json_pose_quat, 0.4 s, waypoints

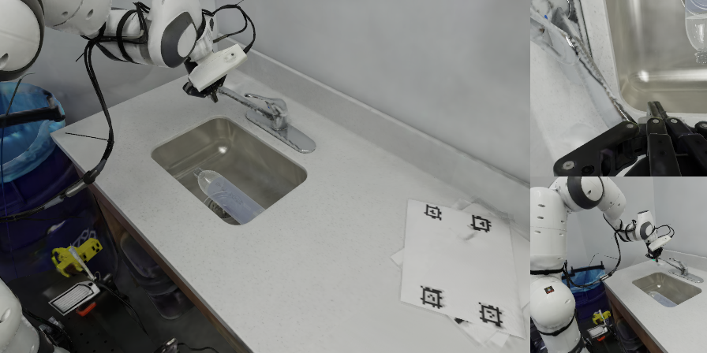R 651 219 127, 30 9 -95, -94 20 -28, 0. Camera 97 -469 690, 53 48 -70, 68 -74 0
{"arm": {"position": [0.651, 0.219, 0.127], "rotation": [0.148, -0.628, 0.762, -0.063], "gripper": 0.000}}

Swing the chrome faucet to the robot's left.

{"arm": {"position": [0.714, 0.253, 0.131], "rotation": [0.202, -0.627, 0.749, -0.075]}}
